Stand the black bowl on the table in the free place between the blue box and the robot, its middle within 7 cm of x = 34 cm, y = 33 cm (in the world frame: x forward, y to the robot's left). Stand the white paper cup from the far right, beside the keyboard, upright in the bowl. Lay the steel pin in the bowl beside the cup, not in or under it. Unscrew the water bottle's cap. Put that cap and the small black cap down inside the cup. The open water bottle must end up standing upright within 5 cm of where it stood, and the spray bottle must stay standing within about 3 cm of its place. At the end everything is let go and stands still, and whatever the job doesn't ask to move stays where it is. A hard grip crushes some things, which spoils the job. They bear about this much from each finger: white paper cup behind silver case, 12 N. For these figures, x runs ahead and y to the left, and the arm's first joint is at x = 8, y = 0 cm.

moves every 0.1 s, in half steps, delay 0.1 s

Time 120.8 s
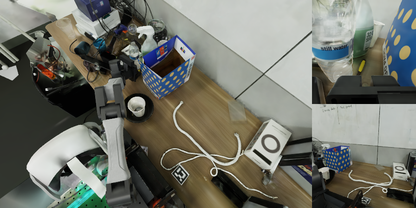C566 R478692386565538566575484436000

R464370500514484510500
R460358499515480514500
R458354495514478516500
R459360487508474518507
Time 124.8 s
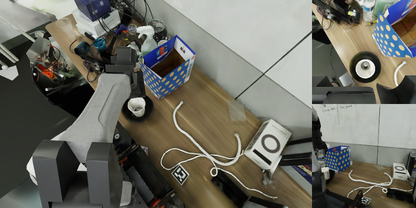C566 R477636316493590542599501515060

hold
hold
hold
hold
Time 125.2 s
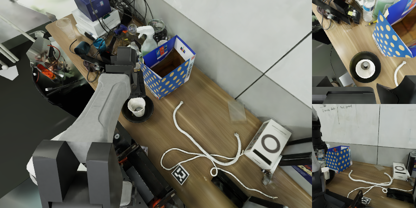C566 R477636316493590542599501515060

done
